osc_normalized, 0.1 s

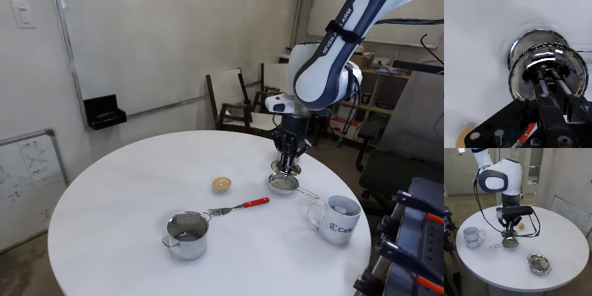R 504 -139 107, 0 0 -100, -100 9 0, 14. Camera 245 531 513, 54 -70 -47, -78 -63 5

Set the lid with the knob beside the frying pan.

[0.000, 0.000, 0.000, 0.000, 0.000, 0.000, 1.00]
